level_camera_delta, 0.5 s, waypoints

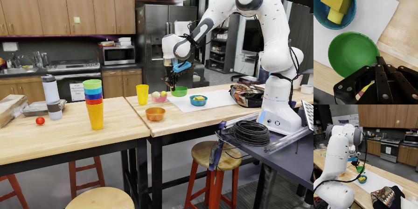R 106 392 1323, 12 99 8, -70 14 -70, 3. Camera 510, 0 35 94, 100 1 0

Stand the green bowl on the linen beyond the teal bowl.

R561531587500499503497
